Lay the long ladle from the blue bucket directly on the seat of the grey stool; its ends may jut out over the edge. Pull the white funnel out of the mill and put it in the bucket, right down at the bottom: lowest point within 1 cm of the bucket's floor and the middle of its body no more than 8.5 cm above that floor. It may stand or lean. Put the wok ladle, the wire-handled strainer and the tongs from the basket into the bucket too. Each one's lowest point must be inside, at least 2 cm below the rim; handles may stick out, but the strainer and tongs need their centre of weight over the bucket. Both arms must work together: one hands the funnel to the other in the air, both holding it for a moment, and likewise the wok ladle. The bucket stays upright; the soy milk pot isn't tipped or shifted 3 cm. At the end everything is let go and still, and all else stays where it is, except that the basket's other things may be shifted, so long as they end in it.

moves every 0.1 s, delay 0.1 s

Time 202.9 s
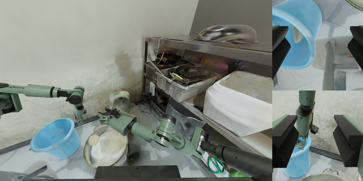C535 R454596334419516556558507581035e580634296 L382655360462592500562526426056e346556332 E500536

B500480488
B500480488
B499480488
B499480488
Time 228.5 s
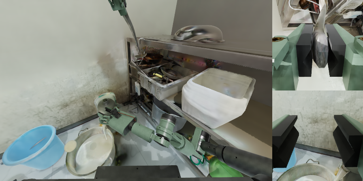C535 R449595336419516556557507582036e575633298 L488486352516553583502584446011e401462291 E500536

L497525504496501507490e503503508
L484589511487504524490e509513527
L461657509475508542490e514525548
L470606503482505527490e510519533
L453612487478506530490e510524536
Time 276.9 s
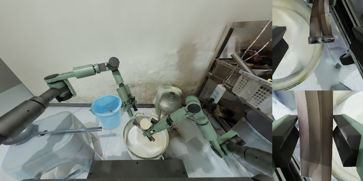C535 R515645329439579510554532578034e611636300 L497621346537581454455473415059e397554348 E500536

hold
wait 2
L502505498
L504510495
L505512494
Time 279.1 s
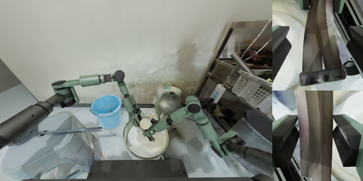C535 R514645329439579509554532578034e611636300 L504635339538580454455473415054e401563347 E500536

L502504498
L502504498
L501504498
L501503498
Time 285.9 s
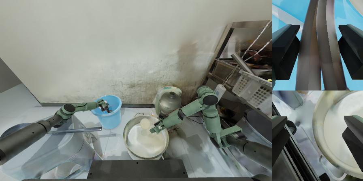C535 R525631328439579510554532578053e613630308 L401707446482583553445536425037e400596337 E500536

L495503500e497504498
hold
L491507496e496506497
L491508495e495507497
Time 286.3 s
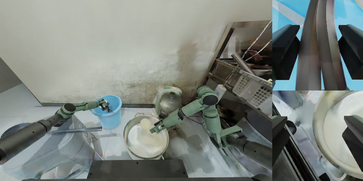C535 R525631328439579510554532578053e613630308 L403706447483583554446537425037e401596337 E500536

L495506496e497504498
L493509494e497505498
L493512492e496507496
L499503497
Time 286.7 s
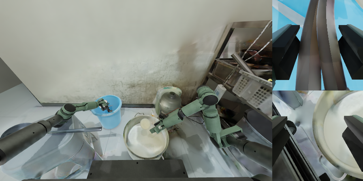C535 R525631328439579510554532578053e613630308 L403703448482582555444538426037e400596337 E500536

L489514490e494508496
L495507495
L493502500e498504498
L497500500
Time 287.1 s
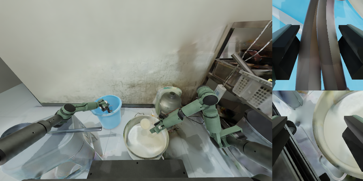C535 R525631328439579510554532578053e613630308 L404707445483583553445537425037e400596336 E500536

L485502500e496505497
L493501501
L493503499e500505497
L497505497e499504498
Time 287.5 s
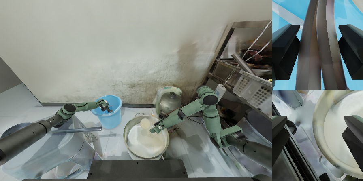C535 R525631328439579510554532578053e613630308 L403705447483582554445537425037e400596337 E500536

L491506496e498505497
L492508495e498507497
L490510493e498506497
L499504497
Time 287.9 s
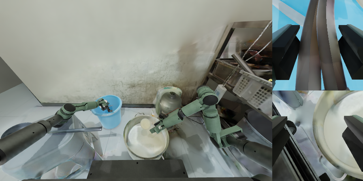C535 R525631328439579510554532578053e613630308 L404703449483582555445538426037e400596337 E500536

L487516488498498500490e496509496
L495507494
L491506497e494504498
L496502499e500504498
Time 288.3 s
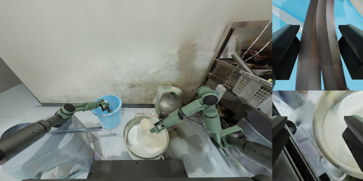C535 R525631328439579510554532578053e613630308 L402706446482583554445537425037e400596337 E500536

L492504498e499506497
L493506496e500505498
L496502499
L496512492e501507496
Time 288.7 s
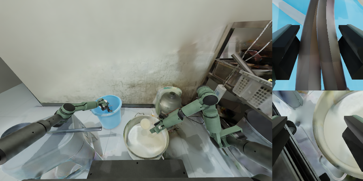C535 R525631328439579510554532578053e613630308 L402706447483582554446538425037e399596337 E500536

L500503497
L491514490e499508496
L495507495e502506497
L499502500e503505498
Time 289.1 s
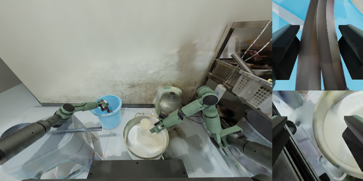C535 R525631328439579510554532578053e613630308 L401706446482583553445536425037e399596337 E500536

L496504500e502506497
L494505499e502506497
L497508497e503508496
L499506496e501504498
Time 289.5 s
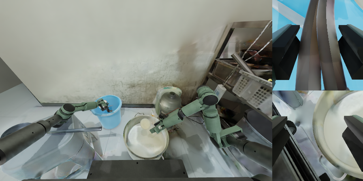C535 R525631328439579510554532578053e613630308 L401706446482582553445536425037e399596337 E500536

L500506498e502506497
L498506498e502506497
L498506497e502504498
L497502499
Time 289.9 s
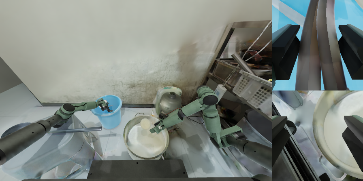C535 R525631328439579510554532578053e613630308 L403704448483582555445538426037e399596337 E500536

L493516489e501510495
L497507495
L496511493e501507496
L498506496
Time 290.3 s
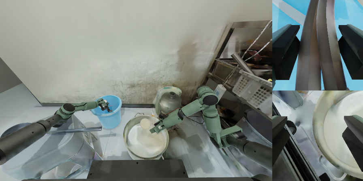C535 R525631328439579510554532578053e613630308 L402706447482583554445537425037e399596337 E500536

L495508495e501506497
L498504497
L491511492e499507496
L495505496
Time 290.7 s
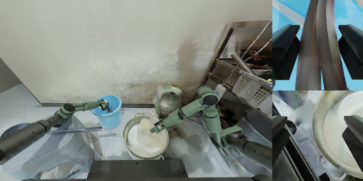C535 R525631328439579510554532578053e613630308 L402707446482583553445537425037e400596337 E500536

L493501501
L497501500
hold
L497505497e500505498
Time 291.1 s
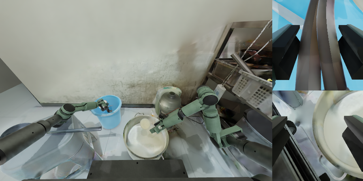C535 R525631328439579510554532578053e613630308 L401706446482583553446537425037e399596337 E500536

L496505497e500505497
L495506497e500505497
L496507495e501505498
L497505496
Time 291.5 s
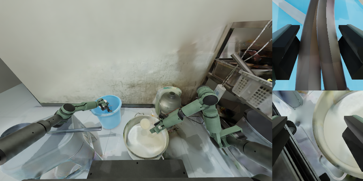C535 R525631328439579510554532578053e613630308 L402704448483582555445538425037e399596337 E500536

L494516488e499508496
L497507494
L496505498e501506497
L498503499e503505497
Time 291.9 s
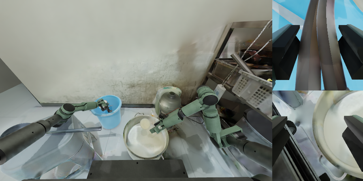C535 R525631328439579510554532578053e613630308 L401707446482583553446537425037e399596337 E500536

L496503499e503506497
L494504498e502505497
L498506497e503507497
L493503499e501505497
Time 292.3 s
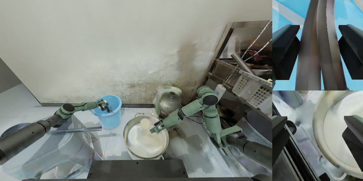C535 R525631328439579510554532578053e613630308 L401706446482583554445537425037e399596337 E500536

L500506497e503506497
L498508495e503506497
L499504497
L499514490e502509496
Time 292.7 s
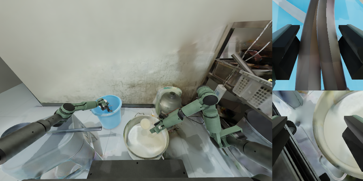C535 R525631328439579510554532578053e613630308 L402705448482582554445538425037e399595337 E500536

L499506496
L498508495e503507496
L498504497
L498507495e501506497
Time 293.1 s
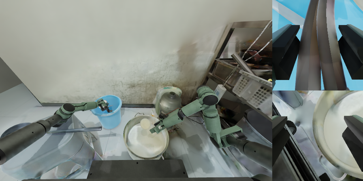C535 R525631328439579510554532578053e613630308 L401706447482582554445537425037e399596337 E500536

L498503498
L497504498e502506497
L499502499
L499502500501502502490e500501500
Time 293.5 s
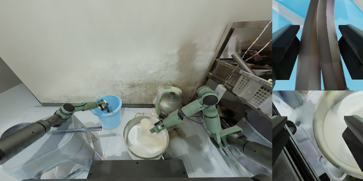C535 R525631328439579510554532578053e613630308 L401706447483582554446538425037e398595337 E500536

L502497508503509504490e493494504
L506495511503516505490e487486508
L504498504502518505490e482482509
L500505494500516504490e480483508
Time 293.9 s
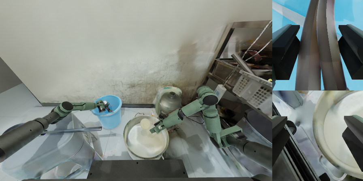C535 R525631328439579510554532578053e613630308 L404706448489580559430536438037e395592339 E500536

L497506492499511503490e487489505
L498503496499504501490e495496502
hold
hold
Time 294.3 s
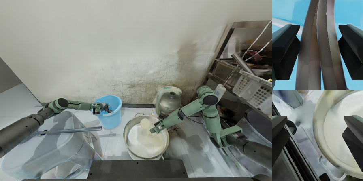C535 R525631328439579510554532578053e613630308 L403708446492580559424534445037e391588340 E500536

hold
hold
L500503500
L500506500
L500508500
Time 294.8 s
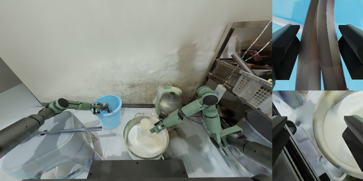C535 R525631328439579510554532578053e613630308 L403708447492580559424534445037e392589340 E500536

L500509499
L500505499500500500518
L500502499500500500518
L500500500500500500517
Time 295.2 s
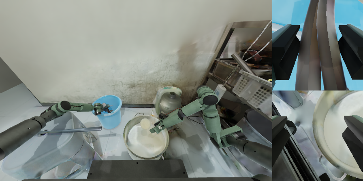C535 R525631328439579510554532578053e613630308 L403711446492580559424534445046e393592339 E500536

L500500500500500500507
hold
hold
hold
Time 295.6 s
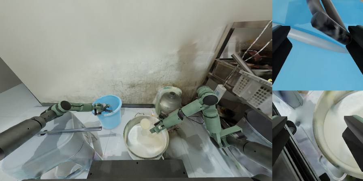C535 R525631328439579510554532578053e613630308 L403711446492580559424534445053e392590340 E500536

L500486497
L501471495
L500458496
L498452496
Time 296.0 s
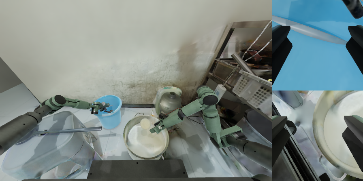C535 R525631328439579510554532578053e613630308 L403701443492580559424533445053e385579343 E500536

L500452495
L501453494
L501453494
L501454492
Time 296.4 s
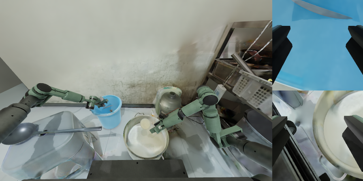C535 R525631328439579510554532578053e613630308 L404681440492580559424533445053e373562344 E500536

L500453494
L502454493
L502452493
L501453493
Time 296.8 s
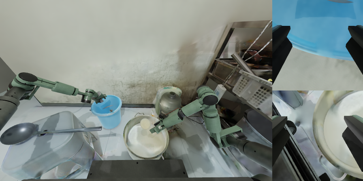C535 R525631328439579510554532578053e613630308 L404661437492580559424533445053e366548343 E500536

L501460495
L501466496
L500483497
L500495500
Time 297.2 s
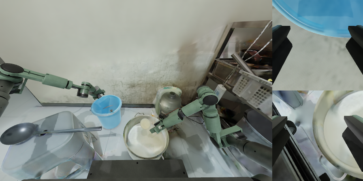C535 R525631328439579510554532578053e613630308 L405647435493580560424534445053e362538341 E500536

hold
hold
hold
hold
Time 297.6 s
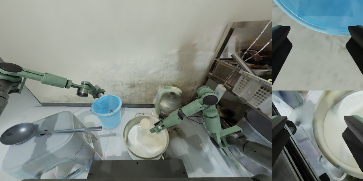C535 R525631328439579510554532578053e613630308 L405647435493580560424534445053e362538341 E500536

hold
hold
hold
hold
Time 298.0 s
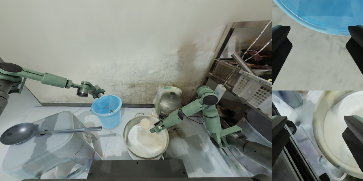C535 R525631328439579510554532578053e613630308 L405647435493580560424534445053e362538341 E500536

hold
hold
hold
hold
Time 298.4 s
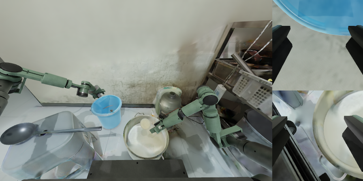C535 R525631328439579510554532578053e613630308 L405647435492580560424534445053e362538341 E500536

done
